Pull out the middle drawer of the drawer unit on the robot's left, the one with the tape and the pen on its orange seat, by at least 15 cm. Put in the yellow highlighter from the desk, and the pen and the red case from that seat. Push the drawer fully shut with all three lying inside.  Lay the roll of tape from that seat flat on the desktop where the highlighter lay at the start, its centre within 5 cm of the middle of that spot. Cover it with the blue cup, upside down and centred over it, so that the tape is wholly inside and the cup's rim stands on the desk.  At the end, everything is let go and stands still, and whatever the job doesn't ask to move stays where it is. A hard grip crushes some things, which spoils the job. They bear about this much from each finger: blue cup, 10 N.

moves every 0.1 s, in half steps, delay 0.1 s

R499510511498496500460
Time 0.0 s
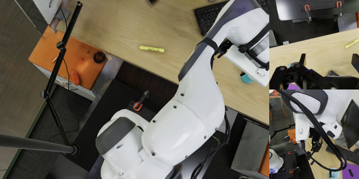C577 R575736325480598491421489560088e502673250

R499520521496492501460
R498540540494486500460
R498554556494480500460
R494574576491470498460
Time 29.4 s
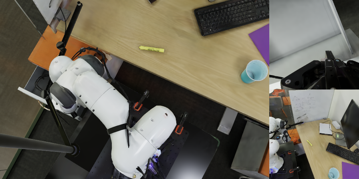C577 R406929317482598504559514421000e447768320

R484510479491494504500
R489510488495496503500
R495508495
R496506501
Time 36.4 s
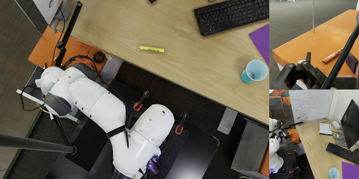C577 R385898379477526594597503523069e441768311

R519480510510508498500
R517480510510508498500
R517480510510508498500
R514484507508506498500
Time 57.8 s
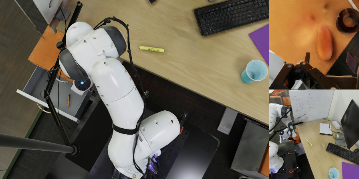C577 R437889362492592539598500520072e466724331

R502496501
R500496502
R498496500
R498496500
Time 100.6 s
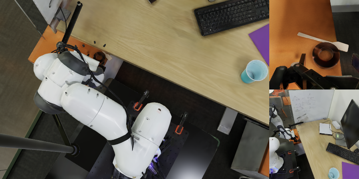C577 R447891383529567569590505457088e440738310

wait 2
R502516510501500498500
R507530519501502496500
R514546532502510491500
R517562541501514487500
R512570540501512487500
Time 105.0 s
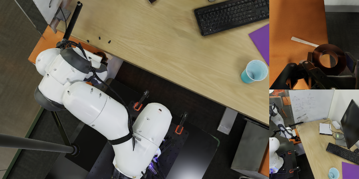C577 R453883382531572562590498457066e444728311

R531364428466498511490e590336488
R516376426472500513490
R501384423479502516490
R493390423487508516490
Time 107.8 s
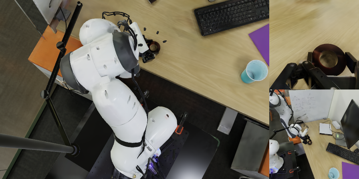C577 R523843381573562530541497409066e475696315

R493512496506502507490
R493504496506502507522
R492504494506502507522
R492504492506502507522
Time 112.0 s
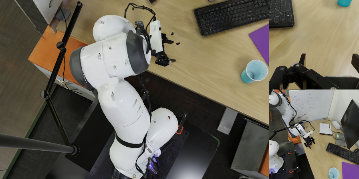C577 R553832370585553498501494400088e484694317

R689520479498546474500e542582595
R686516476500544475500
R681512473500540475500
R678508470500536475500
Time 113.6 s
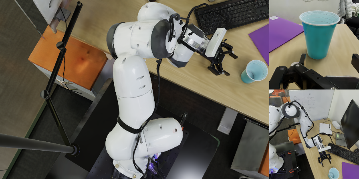C577 R613831353585532458456499410088e503714338

R511520512
R509518510
R506514507
R503508503
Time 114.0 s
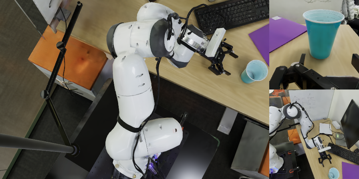C577 R614833354587529460458499409088e502716339

hold
hold
R496498501
R496498499
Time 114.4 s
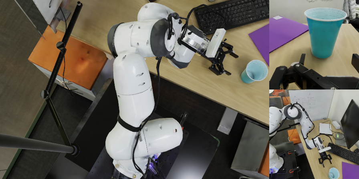C577 R615834354587530460458500409088e503717340

R496496499
R495496497
R495496497
R495496497
R497496497
R497496497
R497498495
R497498495
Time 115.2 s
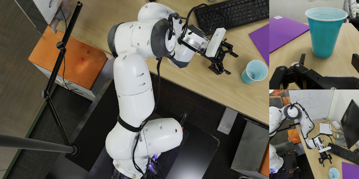C577 R614834355587530460458501409088e503717339

R497500495
R499498494
hold
hold
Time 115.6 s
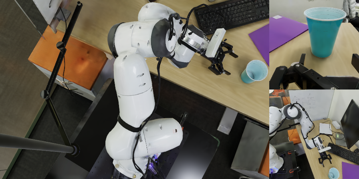C577 R614834354586531460458500409088e503716339

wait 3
R516508496
R529518491
R555532480500502500500
R576546473
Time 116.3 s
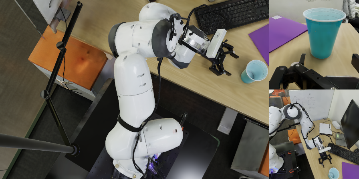C577 R616834352586531459457500410088e505717339

R592548471
R600544473
R593534483
R578526491
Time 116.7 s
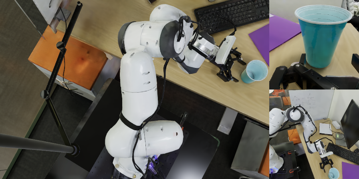C577 R627838345584532457455498411088e512720341

R560520499501496496500
R547516507501496496500
R534514512501496496500
R526512514501496496500
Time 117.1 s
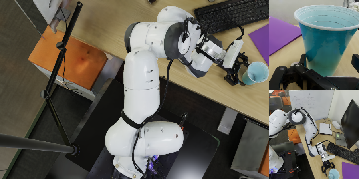C577 R633839343584532457455498411088e515722342

R520512515501496496500
R520512515501496496500
R520512514501496496487
R517512512501496496487
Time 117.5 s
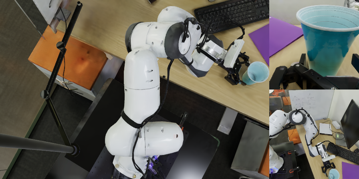C577 R634840344585532458456499410085e516724342

R512510507501498496489
R505506505
hold
R496496501
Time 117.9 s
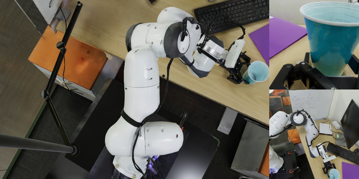C577 R636841345586530459457499410074e516727343

R496494499
R495496497
R495498495
R494500493
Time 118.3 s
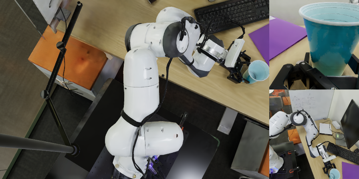C577 R636841345586530459457500410074e515727344

R494500493
R494500493
R494484493
R495468495
R495440495
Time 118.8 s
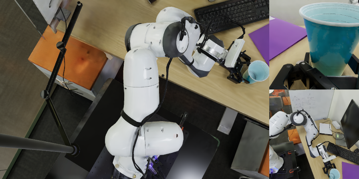C577 R636840345586529459457500410074e514726343

R491418496
R489410497499500504505
R486410495498500507505e499406457
R488424493496498507505e504416458
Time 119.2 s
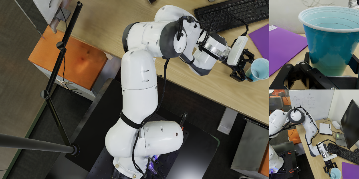C577 R637830346586530459456503410079e513720341

R490436492493498506500
R492452492493498504500
R492466494492498502500
R495476495490498501500
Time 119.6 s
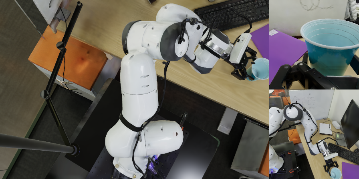C577 R636824345585532459455504411079e513714338

R497478497490496501500
R497480497490496501500
R498480499490496501500
R498482499494498500500
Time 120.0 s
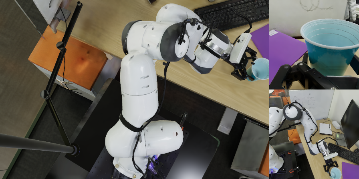C577 R636823345586531459456502410079e513712337

R496488501
R496496501
hold
R498504500
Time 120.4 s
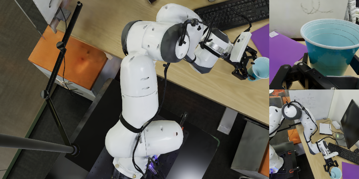C577 R635821345586530459457500410079e513711336

R502504500
R504504499
R504504499
R504504499
R504504499
hold
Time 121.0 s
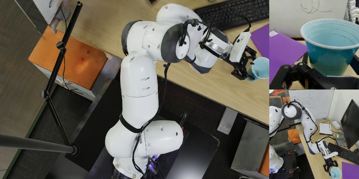C577 R635822344586531458456500410079e513711336

hold
R503500503
R501500504
R501500504
R501500504
R501500504
R501500504
R501500504
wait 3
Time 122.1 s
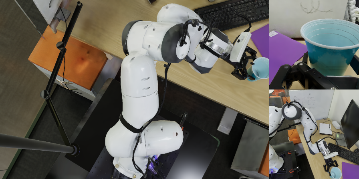C577 R635821345586531459456500410079e513711336

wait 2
R487504505511504495500
R472508513522508488500
R449512525541516481500
R428514533554522476500
R412516535563528472500
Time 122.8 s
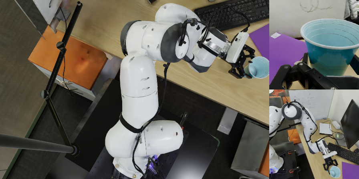C577 R631823349586532460453518413079e510711336

R402516535568532468500
R398514530572532467500
R399514525572532467500
R400512521572532467500
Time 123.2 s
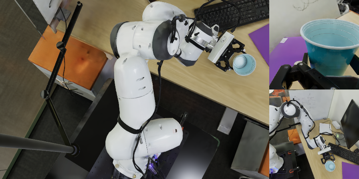C577 R617826357586534462449554433079e503711336

R402510519572534467500e442496492
R402506519574532467500e443494487
R399506517575532469500
R399500517575530471500
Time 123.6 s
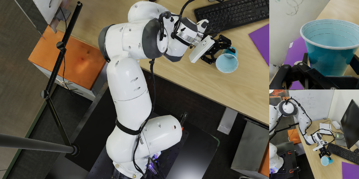C577 R605828363586535463452578461079e496711336

R397496516575530471500
R396492512575530471500
R393488510575530471500
R395484508578528472500
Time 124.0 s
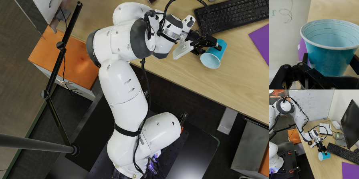C577 R588829370588535468464593505079e485711333

R397480507578526472500
R400474503576524473500
R402470502576524475500
R405468499575524477500
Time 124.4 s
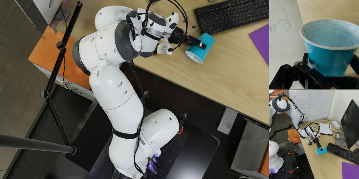C577 R572827376590535474479587544079e475711328

R404466497575522477500
R406464495575522479500
R405462493575520479500e444480442
R399460492579520478500
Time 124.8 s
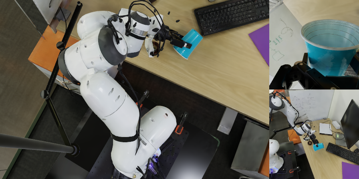C577 R558823379592533481493565575079e465710321

R395458491583518479500
R396460489584518481500
R398460487582516483500
R417474482571514486500
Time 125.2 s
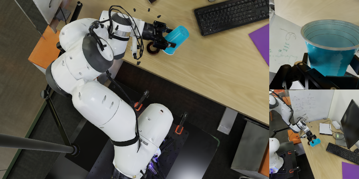C577 R541819382595530489502528596079e457709313

R435486481559512489500
R466508480540510494500
R491524482526508496500
R508534483514508497500
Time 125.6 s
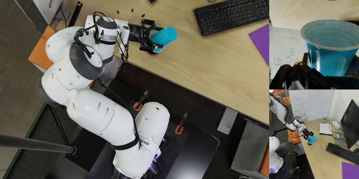C577 R531818381596528494505504600079e451710308

R511542485507506496500
R508536490504504499500
R505528495
R504518499
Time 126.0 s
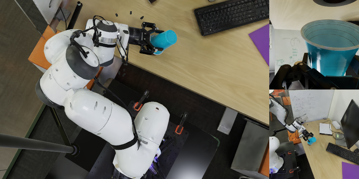C577 R533822379596526494506502600079e449713308

R500514500503504503500
R500512500503504503500
R500510502
R503506503
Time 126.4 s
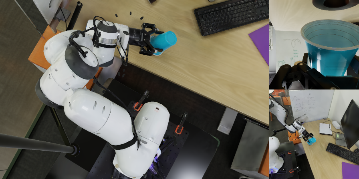C577 R532823379596527493507500600079e449714308

R505502503
R505498503
R502496501
hold
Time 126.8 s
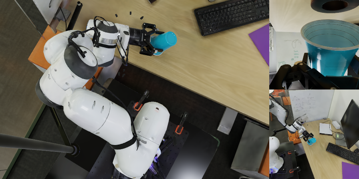C577 R533824379596527493508500600079e448715308

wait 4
R498510499
R498522500
R498532499
R498540499
